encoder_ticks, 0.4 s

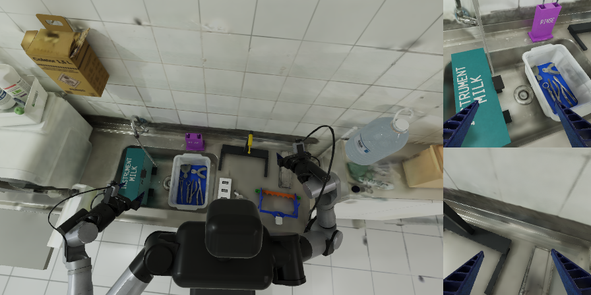R joints -18 -48 -25 -131 -62 90 -79, 435 -303 324, 75 25 -61, 29 -96 -4, 91. L joints 65 49 68 -130 126 53 135, 238 408 326, 74 -33 -58, -37 -93 6, 103. Camera 53 12 1326, 37 0 -93, 2 -100 1
1843,1501,1758,554,1347,3077,1145,91,2790,2609,2823,565,3487,2653,3588,103

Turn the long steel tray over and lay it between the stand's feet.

1796,1362,1971,608,1303,3086,1348,90,2790,2609,2823,565,3487,2653,3588,103
